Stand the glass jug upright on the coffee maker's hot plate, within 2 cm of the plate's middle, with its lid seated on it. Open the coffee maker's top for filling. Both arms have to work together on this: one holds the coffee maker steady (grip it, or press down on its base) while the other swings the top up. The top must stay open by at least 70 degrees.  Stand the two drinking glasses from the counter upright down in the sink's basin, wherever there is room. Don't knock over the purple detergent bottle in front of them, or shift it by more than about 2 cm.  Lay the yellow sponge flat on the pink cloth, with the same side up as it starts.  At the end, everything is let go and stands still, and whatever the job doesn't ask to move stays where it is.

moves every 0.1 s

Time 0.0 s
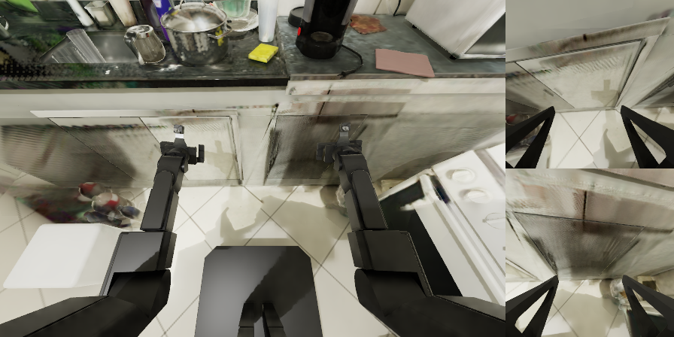C559 R579626353513551585598483495099e582606235 L436628353490552585599517501099e431606235

R500493500e500493500 L500493500e500493500 B500500499
R501487501e501486501 L500488500e500486500
R501480501e501479501 L500481500e500480500
R500475500e500474501 L500475500e500474500
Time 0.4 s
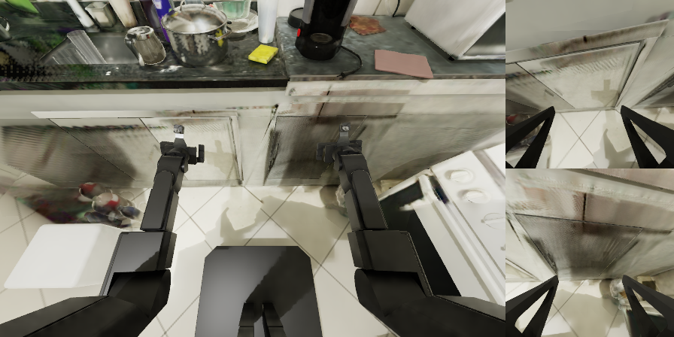C559 R579625353513551585598483495099e582606235 L436627353490552585599516501099e431606235

R500470500e500469500 L500470500e500469500
R500466500e500465501 L500466500e500466500
R500462501e500462501 L500463500e500462500
R500458502e500458501 L500459501e500458500
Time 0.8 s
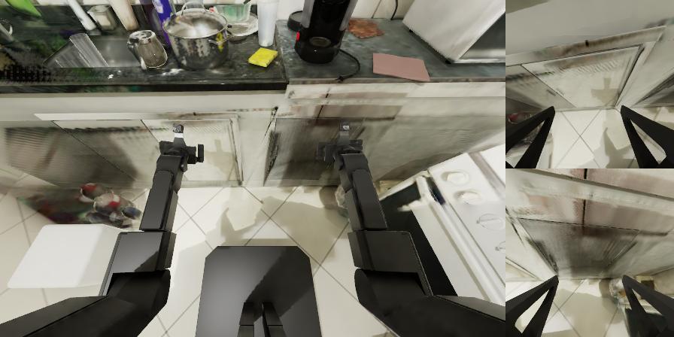C560 R577625348512552585599483496099e581606231 L433626346488553584599517503099e430606228

R502458502e500454500 L501458501e501454500
R502458501e499450500 L502458502e503450500
R501458501e498446499 L502458502e504447500
R500458502e497443499 L502457502e505443499
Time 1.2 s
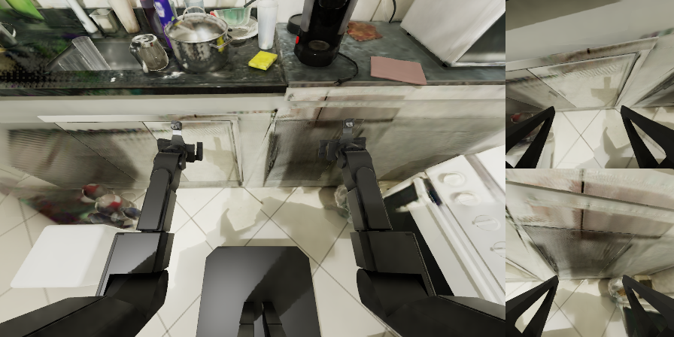C560 R579621349514552584598483494099e581606232 L434623349490554584599517501099e428605232

R499457502e496439499 L501456503e506439499
R499456503e494436499 L501456504e507436499
R499462504e493439499 L501463504e508439499
R500469504e492442499 L501470503e509443498
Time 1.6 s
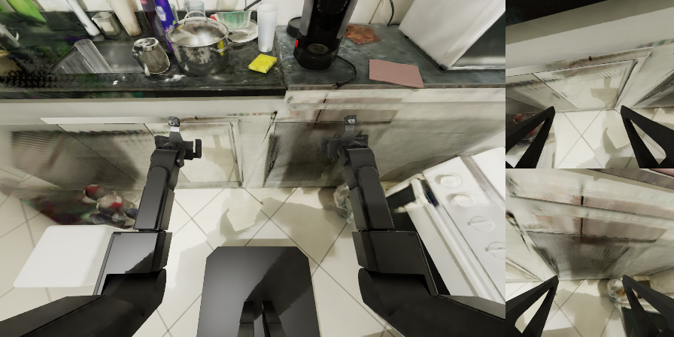C560 R578618349514552584598483494099e581605232 L434619350490553584599517501099e426605233

R500475502e492445498 L501475502e510446497
R500479501e492448498 L501479501e510449497
R500482501e492451498 L501482500e510451497
R500486500e492454498 L500485500e509454497
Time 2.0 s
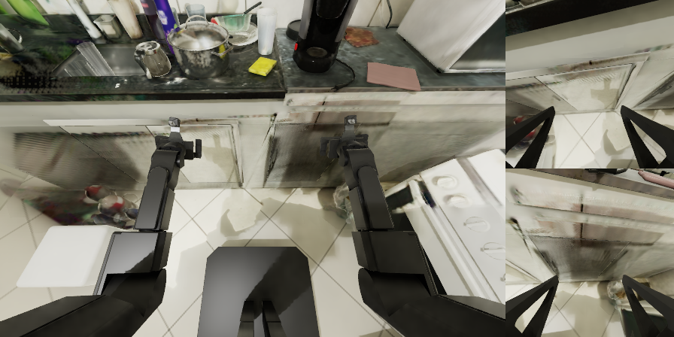C560 R579619351514551585598483494099e583606234 L435620351490552585599517501099e428605234

R500486500e492457498 L501485500e509457497
R500484500e493459498 L502484500e509460498
R500484500e493462498 L501484499e508463497
R500484500e493465498 L499483500e506465498
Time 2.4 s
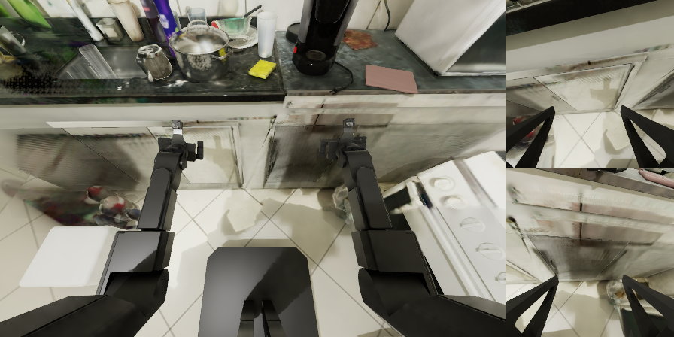C560 R577619355513551585598482495099e581603237 L433620354490552585599517501099e427603237

R498484500e494468498 L498484499e505468498
R499483500e495471499 L500484499e504471498
R501483500e497473499 L501485499e504473498
R501483500e497476499 L500485499e502476498
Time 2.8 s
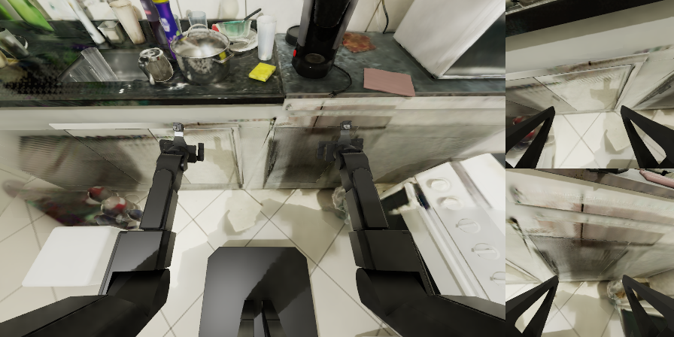C559 R578624352514551585598483494099e580606234 L434626352491552585599517501099e428606234

R501484500e498479499 L500485498e501479498
R500484500e499482499 L500484499e501481499
R500486500e499484499 L500486500e501484499
R500489500e499487499 L500488501e501487500
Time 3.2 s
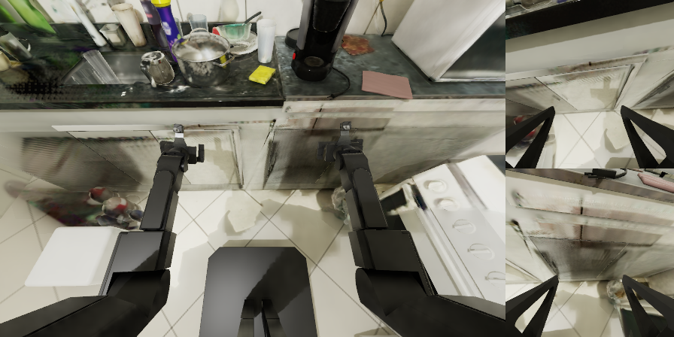C559 R579622356514551585598483494099e581603238 L435624356491553585599517501099e430603238

R500492500e499490499 L500491500e501490500
R500495500 L500494500
R499497500 L500496501
R500498500 L500498501
R499498500 L500498501
R499498500 L500497501
L500497501
hold
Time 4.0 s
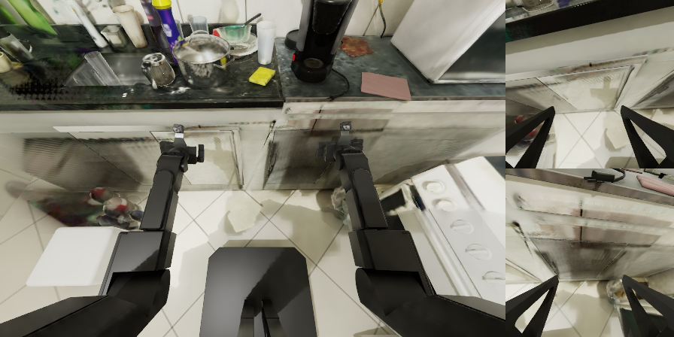C559 R579623356514551585598483494099e581604238 L435625356491553584599517501099e430604238

hold
R499477500501497503500 L497475500503500498500
R499455500502495506500 L494451500506501497500
R501432503507494507500 L491429503510501496500
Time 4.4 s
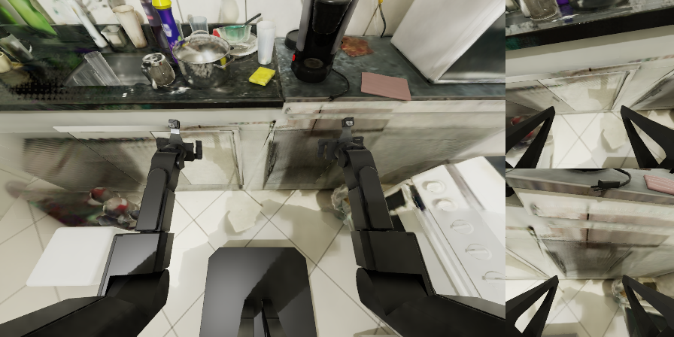C559 R576616355505554584600491500099e582603239 L435616355494551586599512500099e429603238

R504427505508493506500 L488425503510500497500
R492431509507491504494 L488425504510500498500
R480433512507488504494 L492422506512501497500
R472451511506488503486 L496432506511500498493
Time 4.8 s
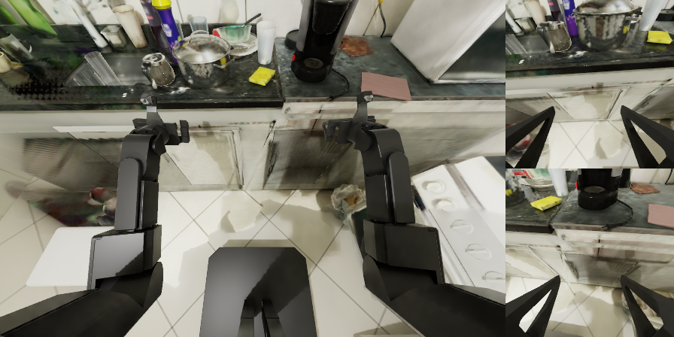C559 R570595357488549586599500513091e586601244 L432592356496543590600506501098e426602241

R475467510505490500489 L499443505509500499493
R469479508502489501494 L504451504507500499500
R477484506502493501500 L501462503506500499500
R477486508503493500489 L507463504506500499485
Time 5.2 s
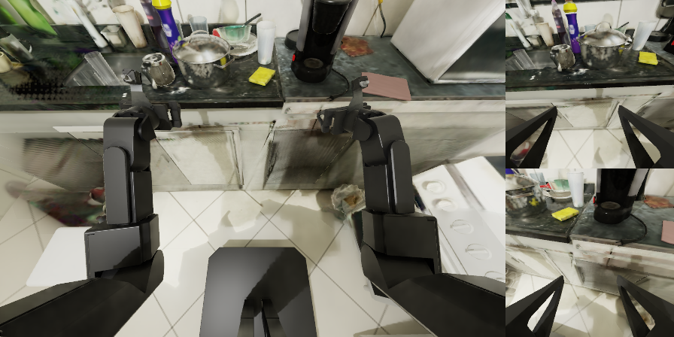C559 R562588360479547586597500524079e586600249 L433578357497538593600505502089e426601246

R469492508501491500489 L512463505505499498485
R461492510501489501494 L519454507507499498492
R471494509501492501500 L519464506506501499500
R474498508500493500489 L524470505505501499478
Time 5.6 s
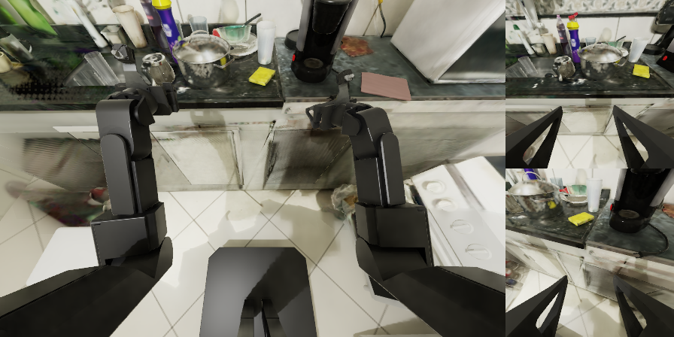C559 R550586362469545584594500535068e584599255 L436566358494533594600503505071e430600254

R470499508500491500489 L526473506504499500478
R462496511500489501494 L537465509506500498489
R473496509500493501500 L528471507505501499500
R474498509500493501488 L528477506505501499474
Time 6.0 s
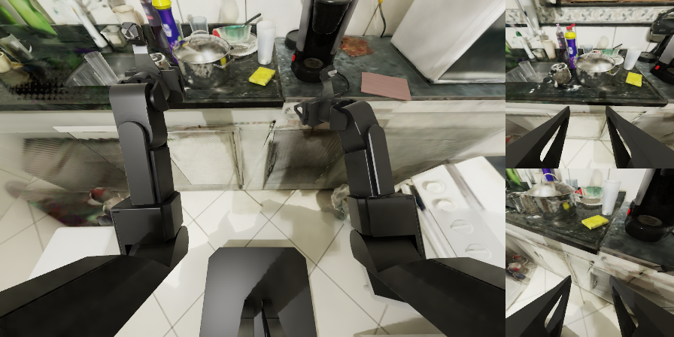C559 R539585365460544580589500545056e581598260 L445559361492530595600501508048e439600261

R469499508500491500488 L530480506504498500474
R462498510499490500494 L543477509504500499485
R472496508500493501500 L535480508503502499500
R473497508500493501489 L530485508502500500474
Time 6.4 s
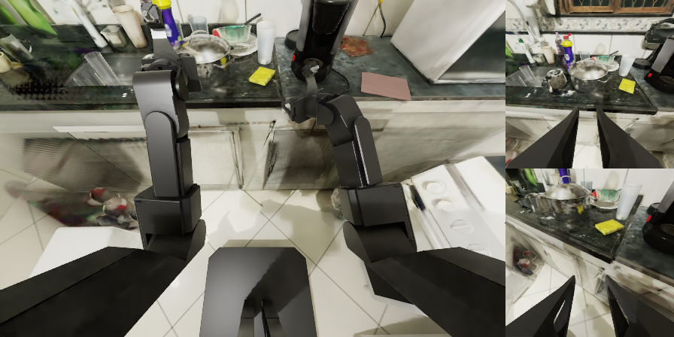C559 R528584367451544575584500555044e578596266 L456552362489526596599501511020e448599267

R470499508500491500489 L531489509502497500474e513492518
R462497510500490500494 L546487511502500499487e517489522
R472496508500493500500 L535489509
R472498507499492501489 L518494506
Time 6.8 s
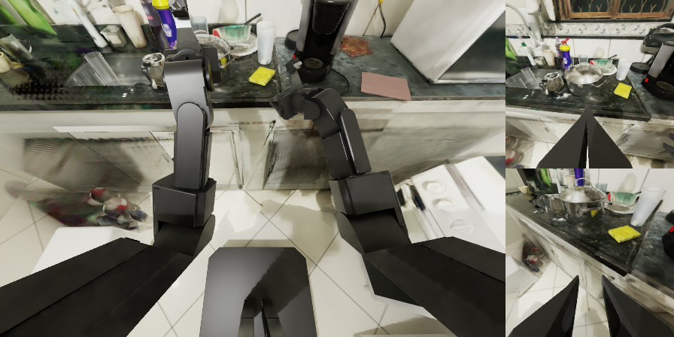C559 R516583370443543570577500564033e575594272 L467549365487524596599500514000e452597272

R468500508499491501489 L505498503
R462498511500490500494 L502498502e484494508
R474497507500493500500 L502497502e481493509
R477499508499493500489 L503496503501502503500
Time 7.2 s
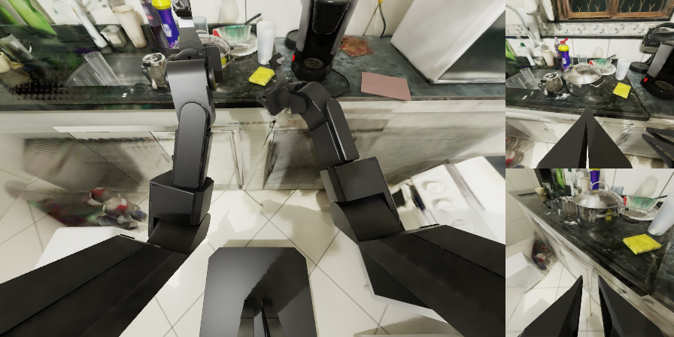C559 R505582372435542563569500572021e571591279 L468548365487523596599501513000e450596274

R471500508499491500489 L501498502
R464498510499491499493
R473496507500494500500 Le487495505
R480499506500495500489 Le486494506
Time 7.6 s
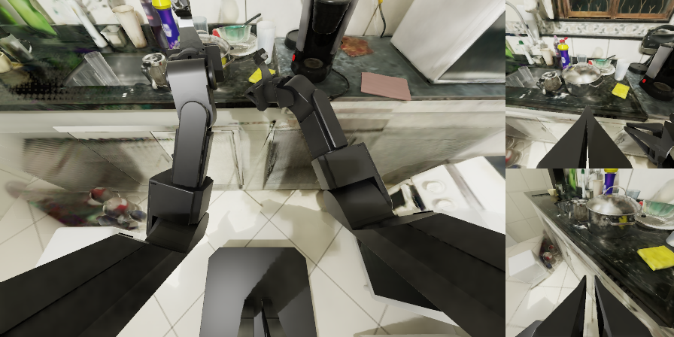C559 R494581375428541556562500579007e567586286 L469549365488524596599499513000e449595274

R484502505499495499489 L499498500
R482501506499495499500
R483496506500495500500
R487499504500496499500e501487513
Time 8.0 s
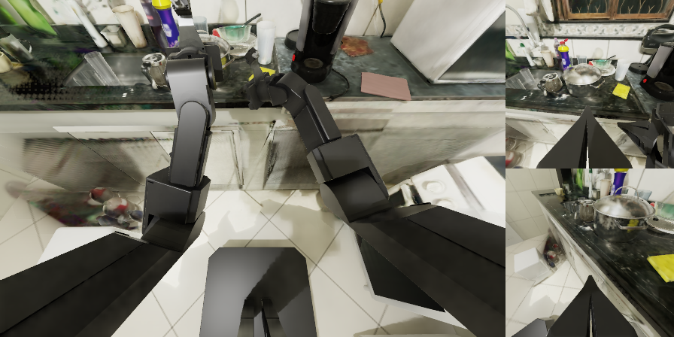C559 R488581376425541552557500582000e565583289 L468548366487523596599500513000e446594275

R491500504e503488511 Le490495504
R494501503500498498500 Le489495505
R497500505500498500500 L500497501
R496500505499498500500 L501498501
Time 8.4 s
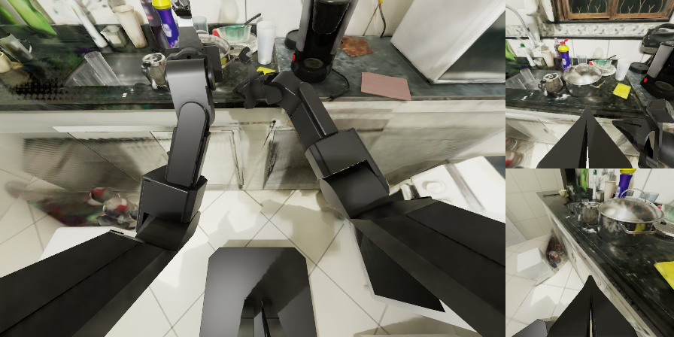C559 R484581377423541549554500584000e564581292 L468548365487523596599501513000e444594276

R495500504499498499500
R497499503
R497499502
R498499501
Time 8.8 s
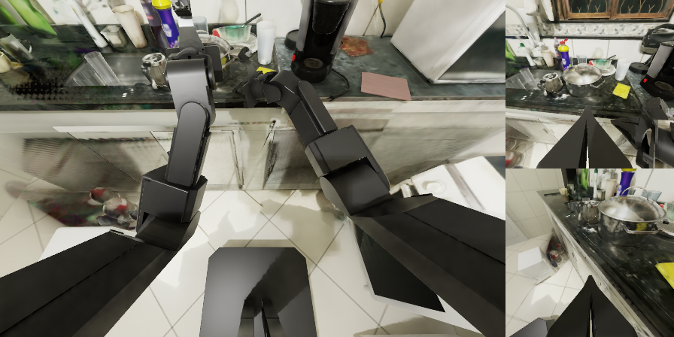C559 R484582377423541548553500585000e564580293 L468548366487523596599500513000e444594276

R498499501
R498498501
R498498501
R499498501
R499498500
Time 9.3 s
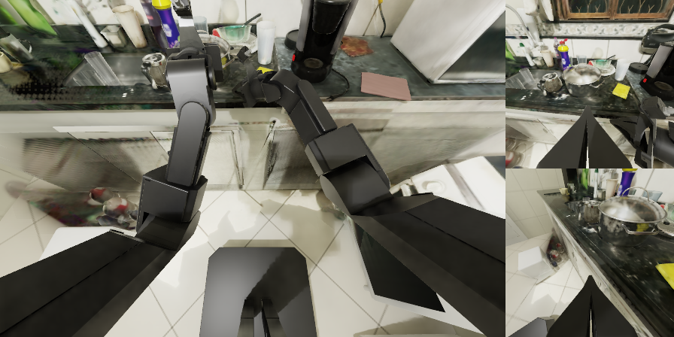C559 R483581378423542548553500585000e564579294 L468548366487523596599500513000e444594276

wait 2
B504501494
B508502488
B512503484
B516504481
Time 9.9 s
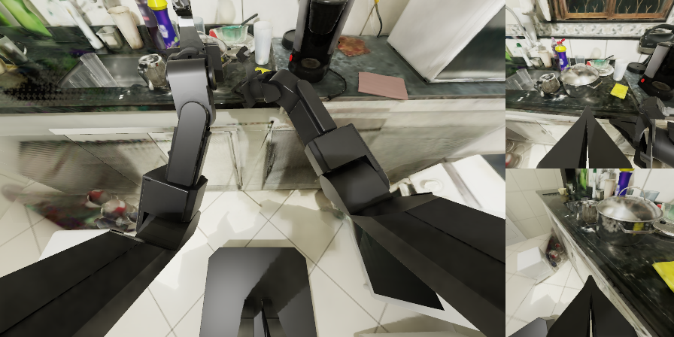C559 R483581378423542548553500585000e564579294 L469548366488523597599500512000e444594277

R502499501 B517504480
B517504480
R502499501 B517504480
B517505480
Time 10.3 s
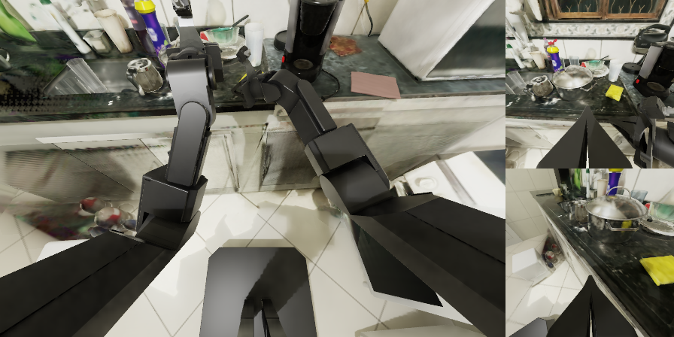C560 R483583373423541548553500585000e564581289 L469551361488523596599500513000e444596272

B517505480
B517505480
B517505480
B517505480
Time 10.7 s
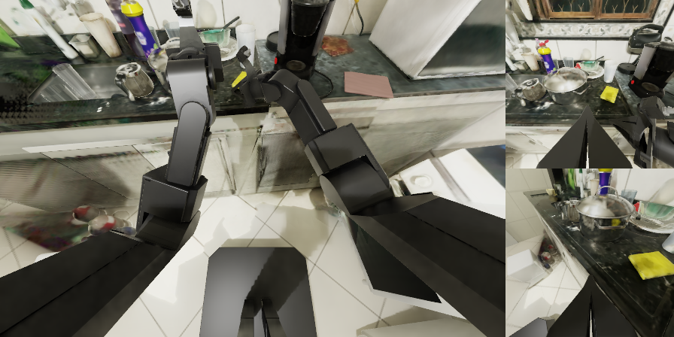C559 R483584374423541548553500585000e564582291 L468551363487523596599500513000e444596273

B517505480
B517505480
B517505480
B517505480
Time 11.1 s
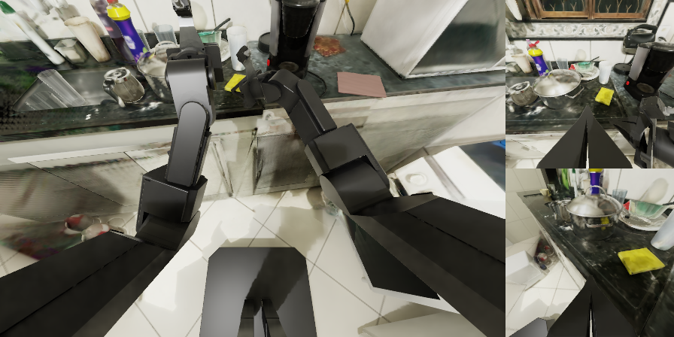C560 R481582373423541549554500584000e561580288 L466550361488523597599500512000e441595272

B517505480
B517505480
B517505480
B517505480
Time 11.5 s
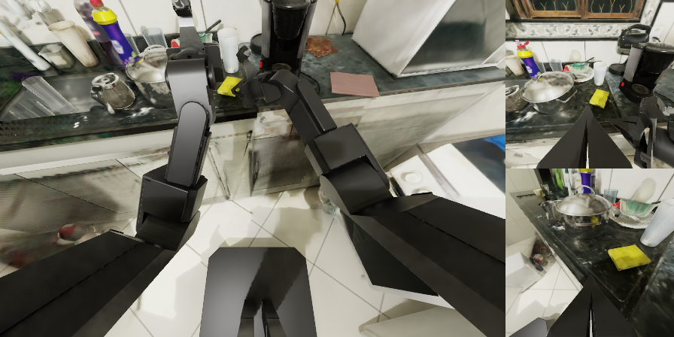C560 R485587377423541548553500585000e566585294 L471554365487523596599500513000e446599276

B517505480
B517505480
B517505480
B517505480
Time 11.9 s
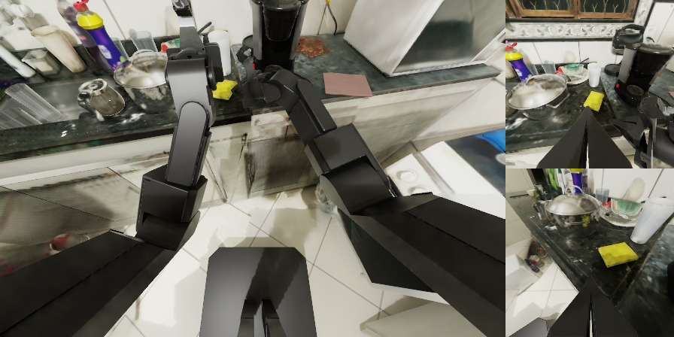C560 R480585374422541547552500586000e562583291 L466552362486523596599500514000e442597272

B517505480
B517505480
B517505480
B517505480
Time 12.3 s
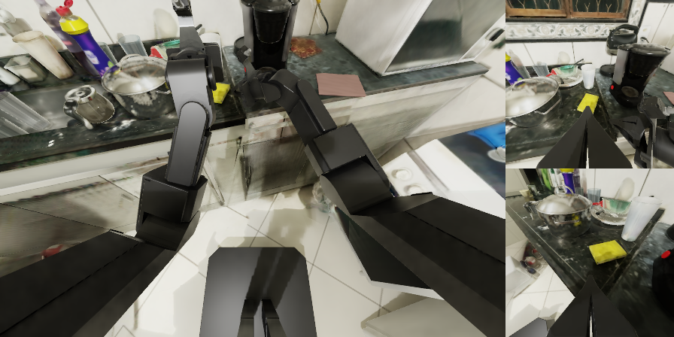C559 R484586373423541548553500585000e565584289 L470553361488523597599500512000e445598272

B516505480
B516505480
B516505480
B517505480
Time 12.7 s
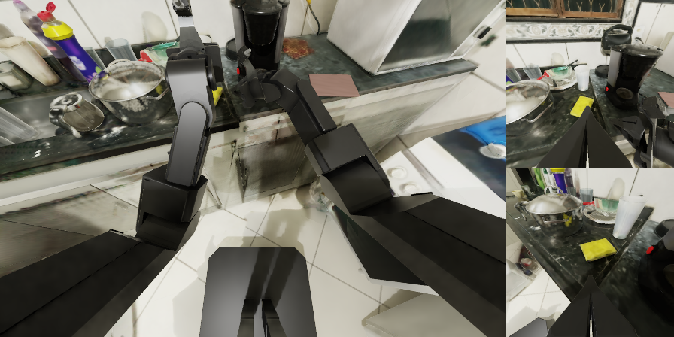C560 R481582374422541547552500586000e563580291 L466549362486523596599500514000e443595272

B517505480
B517505480
B517504480
B517504480
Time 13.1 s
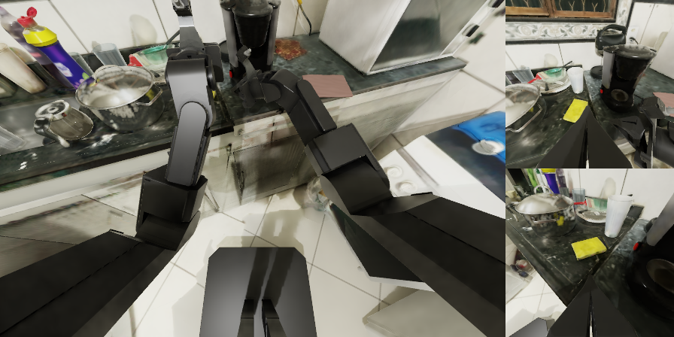C560 R482584373423541548553500585000e563582289 L467551361488523596599500513000e442596271

B517504480
B517504480
B517504480
B517504480
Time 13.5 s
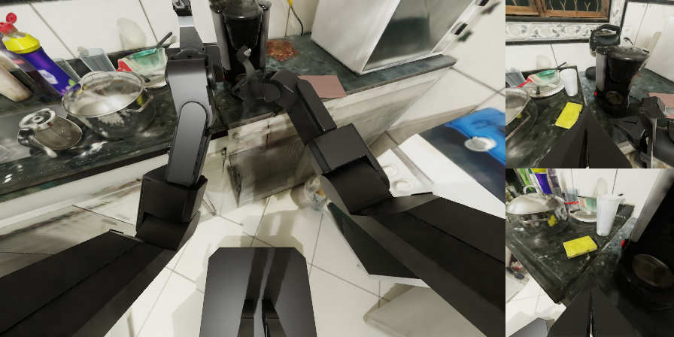C560 R483584373423541548553500585000e564582289 L469551361488523597599500512000e444596272

B517503480
B517503480
B518503480
B518504480
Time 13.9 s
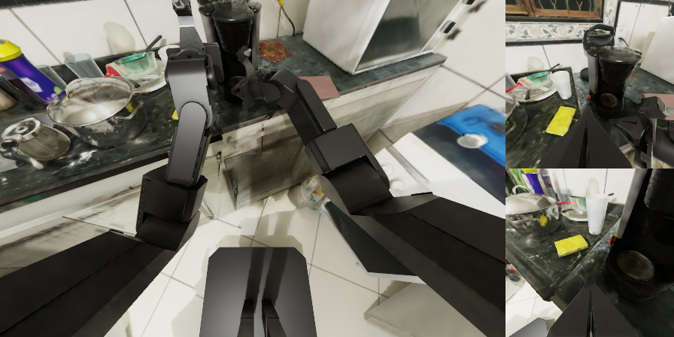C560 R482583374422541546551500586000e565581291 L468550361486523596599500515000e445595271

B518504480
B517504480
B517504480
B517503480
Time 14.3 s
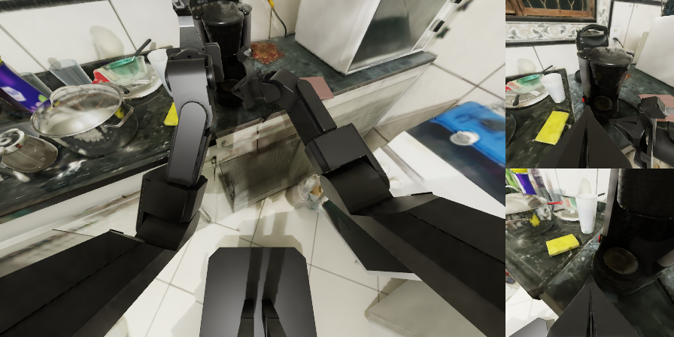C559 R482584374423541548553500585000e563583290 L468552363488523597599500512000e443597273

B517503480
B517503480
B517504480
B517504480
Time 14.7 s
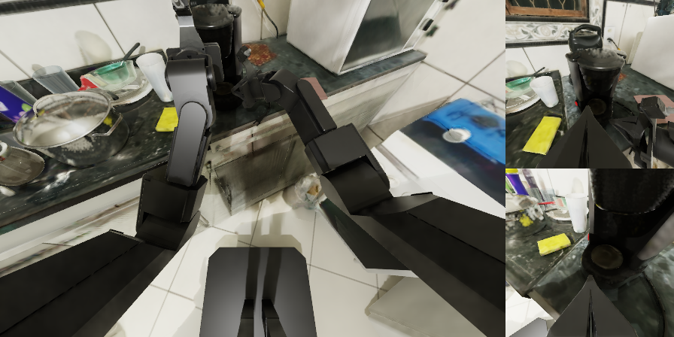C560 R482583372423541548553500585000e563581289 L468550361487523596599500513000e443595271

B518504480
B518504480
B514503486
B509502491
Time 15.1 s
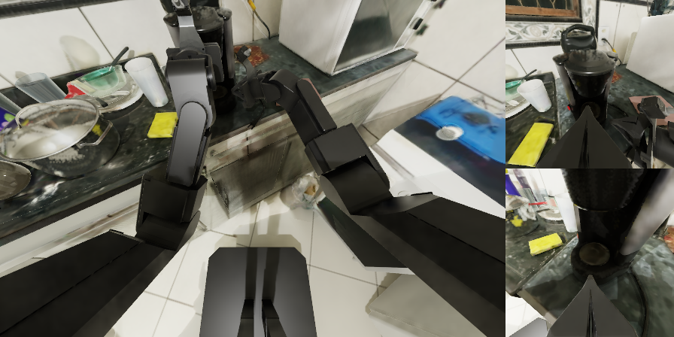C560 R485586371423541548553500585000e566584287 L471553359488523596599500513000e446599269

B505501496
hold
hold
hold
R490505508
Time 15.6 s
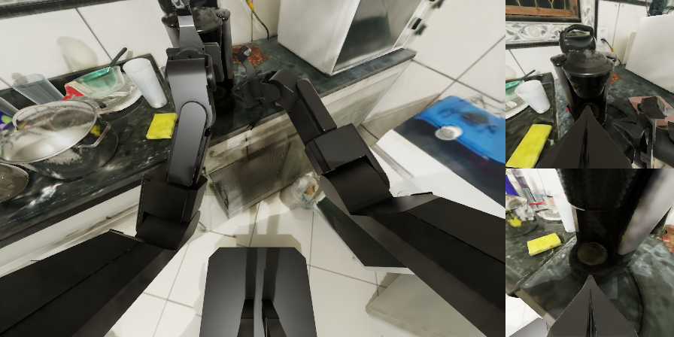C560 R483581371422541547552500585000e564578288 L469548359486523596599500514000e445593269

R480510516
R474515518
R472517515
R484518508
